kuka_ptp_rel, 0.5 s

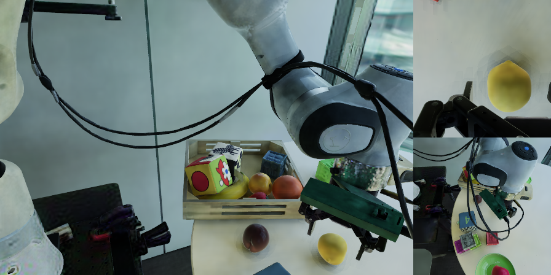R joints -16 28 -1 -118 2 146 -47, 568 -169 41, 0 -1 -100, -51 86 -1, 87. Camera 188 -431 490, 33 81 -49, 93 -36 3

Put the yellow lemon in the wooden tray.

PTP_REL {A1 -0.02, A2 2.08, A3 0.07, A4 0.34, A5 0.06, A6 1.65, A7 -0.04}
